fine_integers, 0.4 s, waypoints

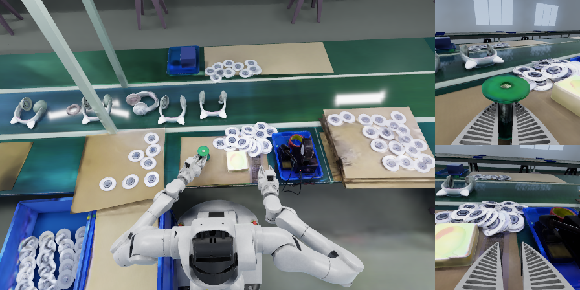R 468 -276 106, 88 -7 -48, -5 -100 5, 34. L 598 68 44, 83 -44 -34, -47 -88 1, 21. Camera -194 -31 1414, 53 1 -85, -2 -100 -3
46760,-27633,10559,26403,-191,15674,3353,59845,6782,4401,22947,-5704,16049,2089

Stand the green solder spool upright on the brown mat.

45424,-31015,7621,25671,-2033,16110,2111,60147,6816,3586,22871,-5722,16109,1647
